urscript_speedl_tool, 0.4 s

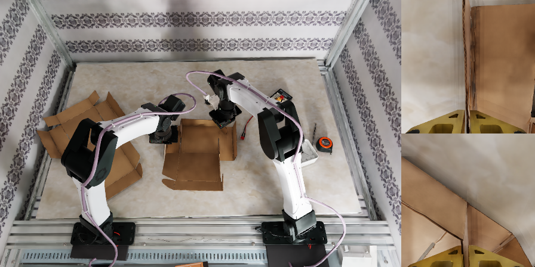R 70 921 570, -5 100 2, 82 3 57, 1. L -147 922 510, -6 97 25, 100 7 -2, 1. Camera 966, -1 87 50, 100 2 0

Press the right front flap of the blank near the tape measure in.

speedl(in_tool([0.000, -0.010, 0.000, -0.05, 0.02, 0.53]), a=5) # right
rq_move(255) # right
speedl(in_tool([0.000, 0.000, 0.000, 0.00, 0.00, 0.00]), a=5) # left
rq_move(255) # left
